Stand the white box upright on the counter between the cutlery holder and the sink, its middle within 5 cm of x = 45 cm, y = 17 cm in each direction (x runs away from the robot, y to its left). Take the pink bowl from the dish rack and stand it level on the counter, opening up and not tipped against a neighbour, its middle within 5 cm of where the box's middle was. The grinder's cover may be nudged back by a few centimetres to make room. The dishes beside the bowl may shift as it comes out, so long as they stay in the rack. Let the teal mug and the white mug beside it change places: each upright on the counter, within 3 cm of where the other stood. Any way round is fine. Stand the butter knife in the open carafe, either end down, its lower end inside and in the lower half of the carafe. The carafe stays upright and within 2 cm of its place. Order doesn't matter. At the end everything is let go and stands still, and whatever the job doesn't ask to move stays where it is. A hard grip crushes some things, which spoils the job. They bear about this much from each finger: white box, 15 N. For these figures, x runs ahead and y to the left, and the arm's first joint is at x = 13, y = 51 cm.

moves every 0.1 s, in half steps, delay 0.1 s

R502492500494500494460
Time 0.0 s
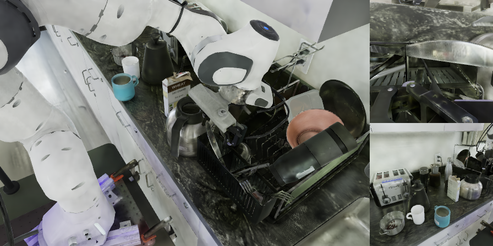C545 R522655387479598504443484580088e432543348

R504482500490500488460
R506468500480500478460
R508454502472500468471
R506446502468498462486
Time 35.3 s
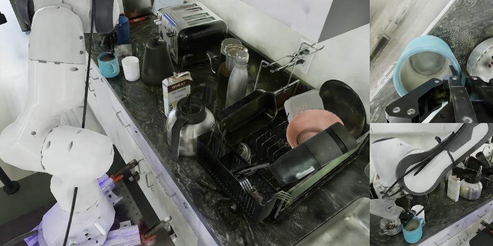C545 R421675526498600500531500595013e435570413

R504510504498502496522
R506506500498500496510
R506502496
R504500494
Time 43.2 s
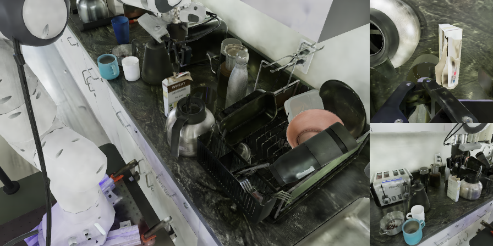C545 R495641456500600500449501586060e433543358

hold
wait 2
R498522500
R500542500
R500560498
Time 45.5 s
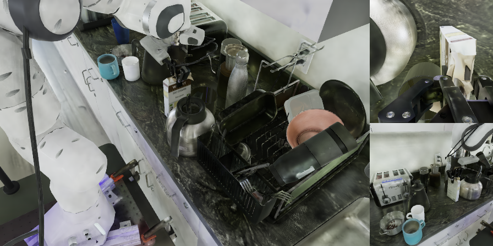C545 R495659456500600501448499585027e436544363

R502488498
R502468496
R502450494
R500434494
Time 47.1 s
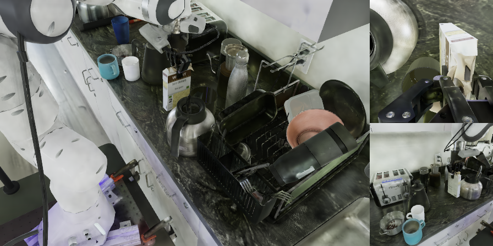C545 R495650456500600500448500585027e434543360

R502510500
R504506504
R504502506
R504500508
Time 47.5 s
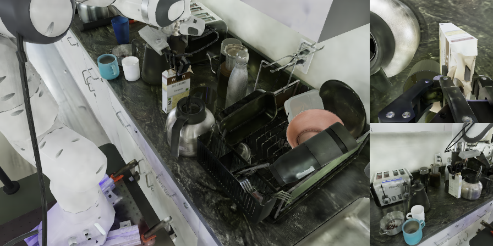C545 R494651455500600499448501585027e434543360

R504502508
R504502506
R502502504
R502502504
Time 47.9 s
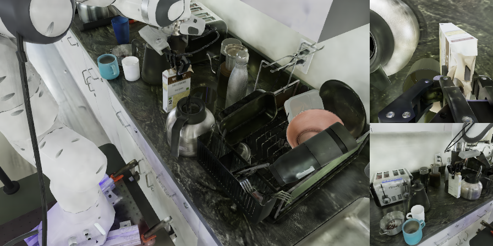C545 R495651455500600500448500585027e434543360

R500502502
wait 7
R500478502
R498454500
R496408498
R492370494
R488338488
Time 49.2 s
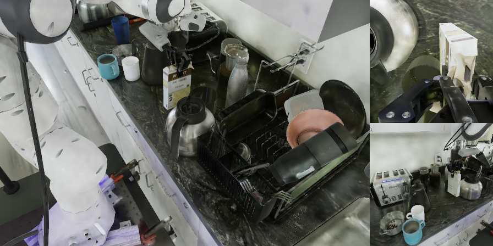C545 R495646457501600500448500585027e434543360

R484322484
R480318480
R480322478
R484332464
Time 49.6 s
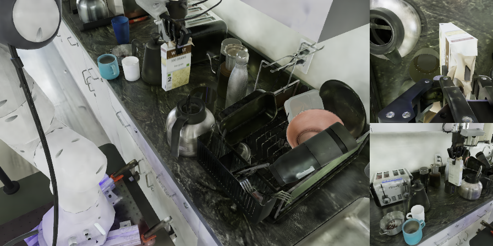C545 R495623456501600500447500585027e431543355

R488340452
R497364418
R503382390
R505420378
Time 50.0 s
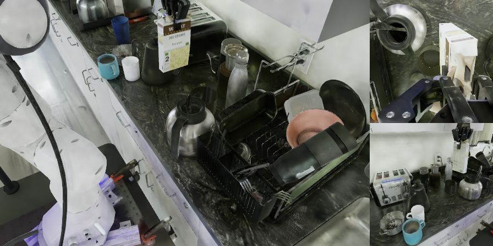C545 R494601450501600500449501586027e428543351

R505448374
R503470380
R495488408
R493496408
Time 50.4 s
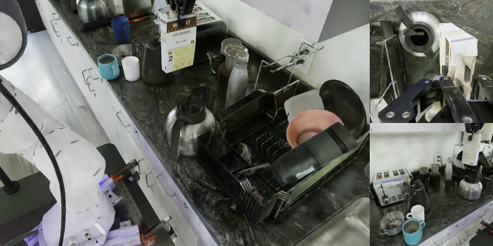C545 R498592435502600499450501586026e423544344

R493500404
R495500392500494504500
R493498408502494504500
R493498404504496504500
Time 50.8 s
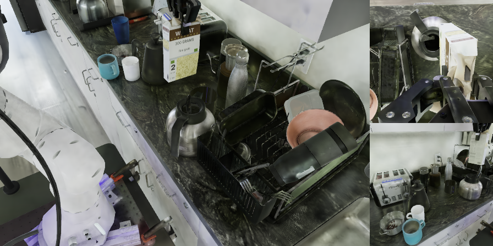C545 R500592424501600498450502586026e420545339

R495498402504496502500
R497500392
R493500412502494502500
R495502410502494502500
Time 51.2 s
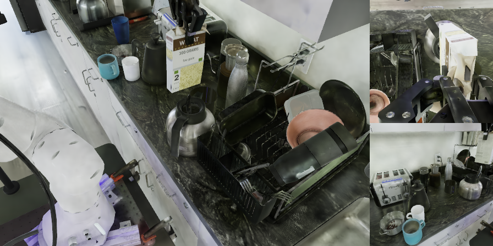C545 R503592412501600499450502586026e416546334

R499502408502494502500
R503504398504494504500
R499504416504494504500
R501506416504494504500
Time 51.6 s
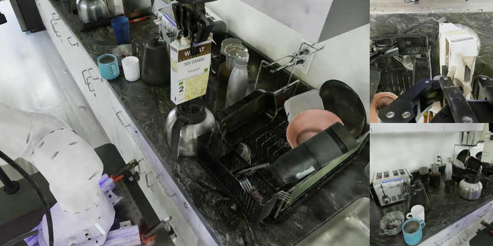C545 R506593400502600498450502586026e413548330

R505506414504494502500
R511508406504494502500
R503508422504494504500
R507508422504494504500
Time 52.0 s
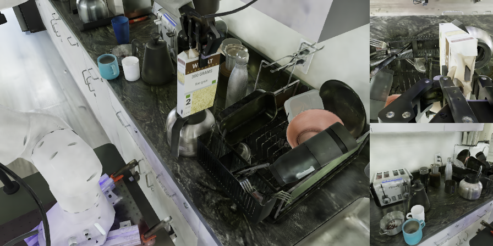C545 R510593389502600498449502586026e411549327

R511510420504494504500
R517512412504494502500
R511510430504494502500
R513510430506494502500
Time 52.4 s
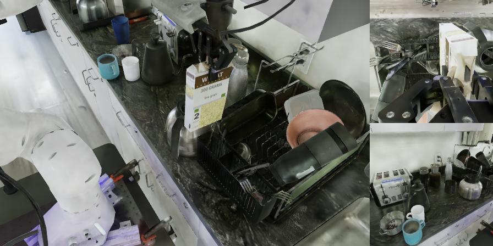C545 R515595377501600498449503586026e411550326

R519510430506494502500
R529512422506494500500
R523510438506494500500
R527510436506494500500
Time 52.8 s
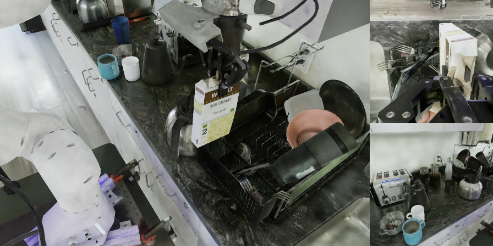C545 R519596367500600498449502586026e411550325

R531510434504494500500
R541510426504494500500
R533508442504496502500
R539508440
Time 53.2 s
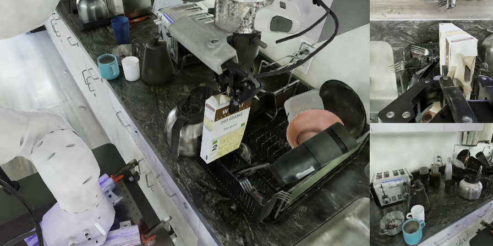C545 R524598357501600499449502586026e411550324

R545508436
R553510426
R545510440
R547510436
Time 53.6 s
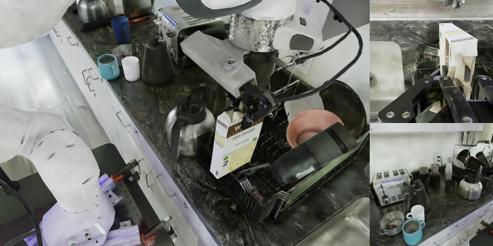C545 R529600347501600500449501586026e413550324

R549510434
R555510425
R545508438
R545510436
